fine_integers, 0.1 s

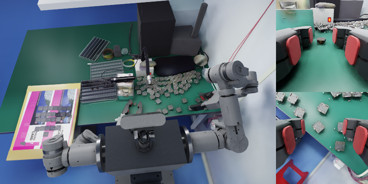R 368 -462 110, 33 27 -90, 63 -78 -1, 106. L 461 14 25, 93 -35 -7, -35 -93 -6, 67. Camera -160 24 1284, 50 -3 -87, -10 -99 -2
36815,-46217,10987,-27577,-9756,-6149,10600,46055,1399,2457,21150,-4490,19912,6750

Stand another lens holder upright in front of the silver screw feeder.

36820,-46243,10982,-27583,-9747,-6147,10569,45785,1492,3477,21171,-4456,19921,6893
